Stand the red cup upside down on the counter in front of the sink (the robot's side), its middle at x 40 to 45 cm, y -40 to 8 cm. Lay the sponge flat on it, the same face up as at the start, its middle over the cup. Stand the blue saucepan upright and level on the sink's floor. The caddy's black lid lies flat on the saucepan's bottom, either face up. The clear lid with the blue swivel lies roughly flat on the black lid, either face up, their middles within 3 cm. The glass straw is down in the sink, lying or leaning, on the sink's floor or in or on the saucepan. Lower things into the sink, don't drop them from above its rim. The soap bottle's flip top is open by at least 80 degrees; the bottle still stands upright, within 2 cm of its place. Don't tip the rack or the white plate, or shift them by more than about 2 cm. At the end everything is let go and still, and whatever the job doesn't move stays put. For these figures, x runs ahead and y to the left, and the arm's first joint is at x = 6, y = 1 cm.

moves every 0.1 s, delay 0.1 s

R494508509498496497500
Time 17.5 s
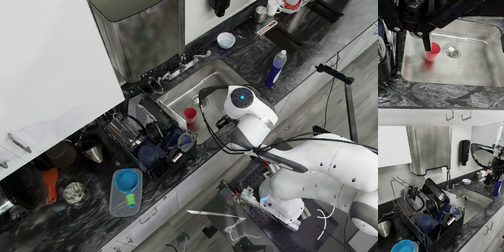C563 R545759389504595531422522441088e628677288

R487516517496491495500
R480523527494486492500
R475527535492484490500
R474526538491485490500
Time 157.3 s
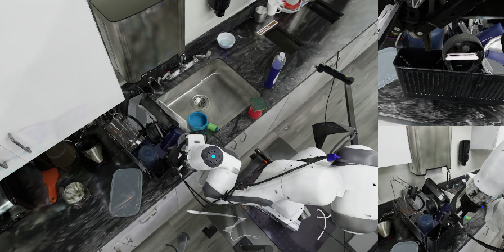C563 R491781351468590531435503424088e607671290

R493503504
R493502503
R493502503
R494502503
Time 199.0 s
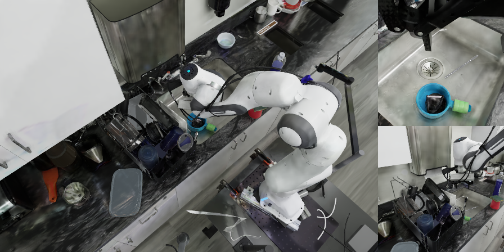C563 R514778426514596525403509520088e588667339

R485447441494474500500
R482462442496476500500
R482474445497478499500
R483483450497480499500
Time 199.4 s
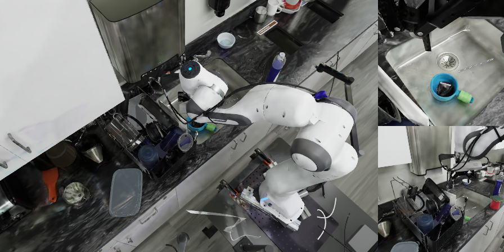C563 R507764411506597524400507495088e592665324

R482491453497481499500
R481495454497481500500
R480497455498482500500
R479501455498480500500
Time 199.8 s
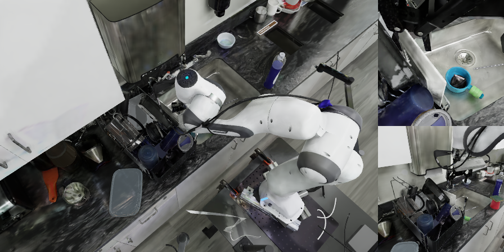C563 R499761398501597523403506475088e594664318

R478503455498478501500
R484504465498482501500
R488509470498481501500
R490513473497478501500
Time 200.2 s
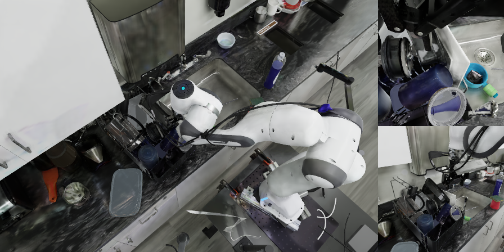C563 R493762387496598521410505456088e596665316

R494522478496475501500
R499529482494474501500
R503536489494477501500
R503539493495481500500
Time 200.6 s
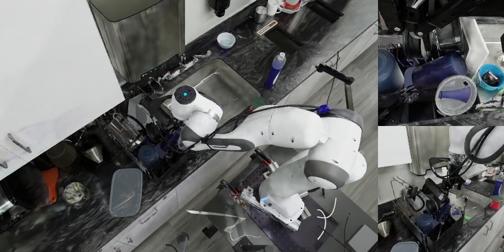C563 R491768382491598515424503435088e596665317

R502538495495485500500
R500533494496489500500
R499527495497493501500
R498522495498496501500
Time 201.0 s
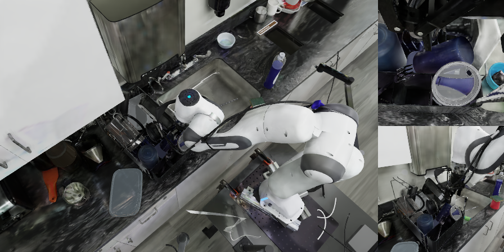C563 R493778382490599511433502426088e594664320

R498518495
R499515496
R499514496
R499513497
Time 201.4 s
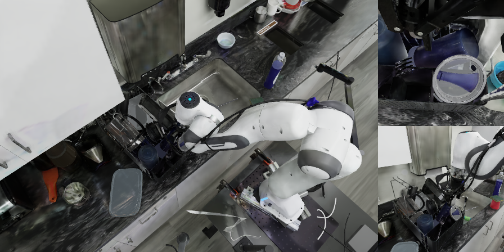C563 R492782381489599510434500425088e592665323

R499514497
R499513497
R499510498
R500507498
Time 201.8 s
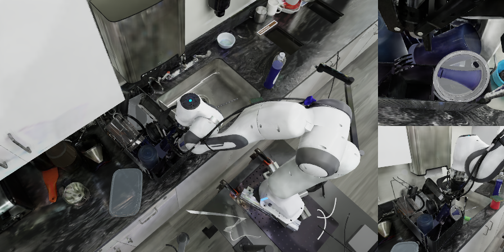C563 R492785381489599509434500425088e592665324

R500505498
R500504498
R500503498
R500503498
R500503498
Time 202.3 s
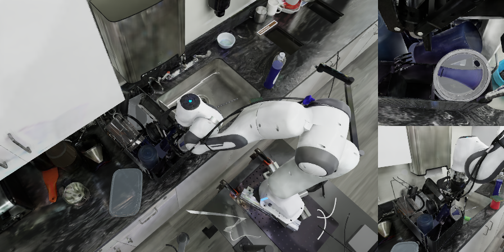C563 R492785381489599509435500424088e591665324

R500502498
hold
hold
hold
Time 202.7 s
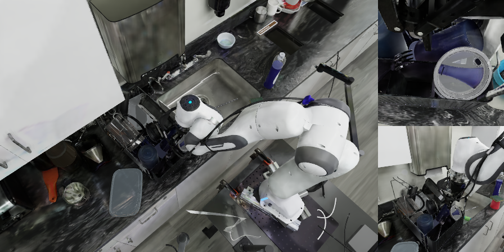C563 R492786380489599510435500424088e591665325

hold
R499503500500500500500
R499506501500499500500
R499509501500498500500
R500511500499497500500
R500511500499496500500
R500511501499495500500
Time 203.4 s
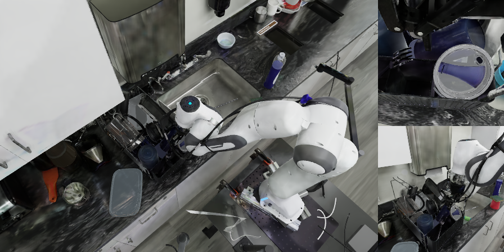C563 R492788380489599509436500423088e590665326

R500508501500495500500
R500508502500495500500
R500508502500496500500
R500509502500496500500
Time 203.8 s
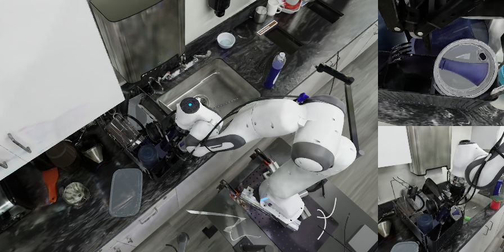C563 R492791380488599509438500422088e589665328

R500510503500496500500
R500509503500496500500
R500510503500496500500
R500510503
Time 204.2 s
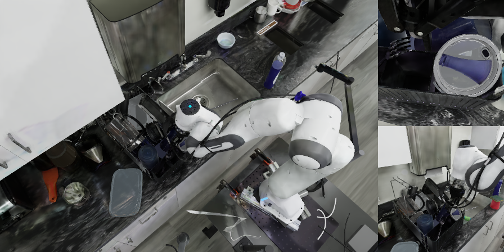C563 R492794380488599509439500420088e587666330

R500510504
R500510504
R501507504
R501506503
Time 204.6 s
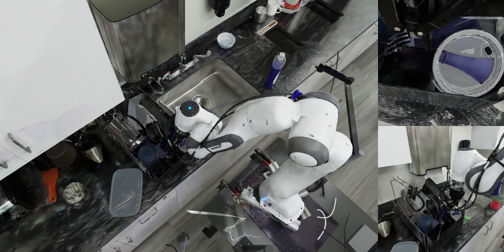C563 R491796380488599509441500419088e586666331

R503505502498500498500
R504504502497500496500
R505504501496500495500
R505503501495500493500
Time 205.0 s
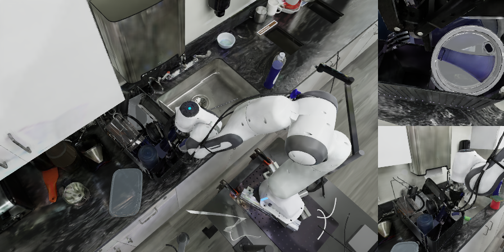C563 R492797380489599508441500419088e586666332

R503501502495500495500
R502500503496500496500
R501500503497500497500
R502499503498500498500
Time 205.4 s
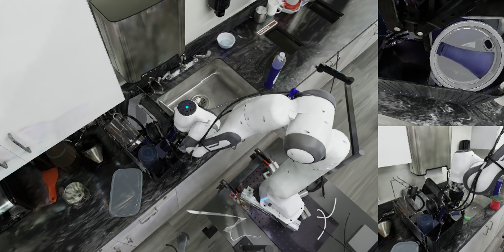C563 R492798380492599506441500419088e585666333

R502499503498500498500
R501499503
R501499503
R500499502
